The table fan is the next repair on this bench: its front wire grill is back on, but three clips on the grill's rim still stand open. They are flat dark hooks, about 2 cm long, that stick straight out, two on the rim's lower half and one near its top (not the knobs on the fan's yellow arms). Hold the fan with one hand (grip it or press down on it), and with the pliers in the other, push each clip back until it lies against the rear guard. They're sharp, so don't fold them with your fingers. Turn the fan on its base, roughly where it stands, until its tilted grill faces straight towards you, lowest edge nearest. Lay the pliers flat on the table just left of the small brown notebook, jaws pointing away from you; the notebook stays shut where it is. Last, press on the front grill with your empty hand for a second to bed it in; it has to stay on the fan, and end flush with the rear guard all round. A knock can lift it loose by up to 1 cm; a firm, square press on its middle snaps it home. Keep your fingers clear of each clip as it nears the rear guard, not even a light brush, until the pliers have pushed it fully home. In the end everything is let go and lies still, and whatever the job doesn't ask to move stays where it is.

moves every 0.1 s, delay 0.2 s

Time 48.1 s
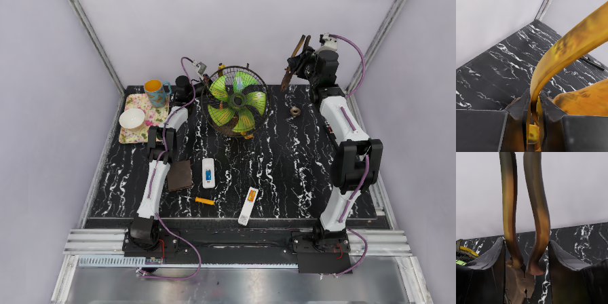C559 R561657445489512599593537506049 L495705458592492539532455416009

R464440500521527498490 L506500483496510499492
R477461499515525500490 L506500483496510499492
R495477498510524501490 L506500483496510499492
R508483499508522501490 L506500483496510499492
R514483498507519502490 L506500483496510499492
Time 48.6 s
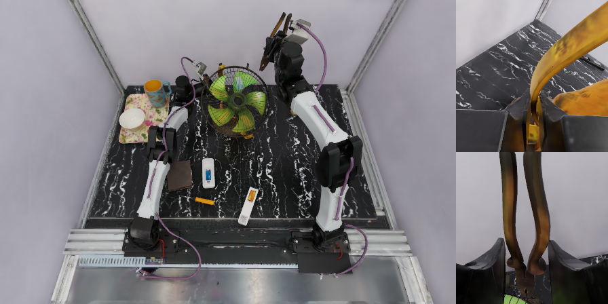C559 R540638446505490599595532499048 L495705458592492539532455416009

R510484498507515502490 L506500483496510499492
R504484497507511502490 L506500483496510499492
R499486498506508502490 L506500483496510499492
R498489499505506501490 L506500483496510499492
R499492499504506501490 L506500483496510499492
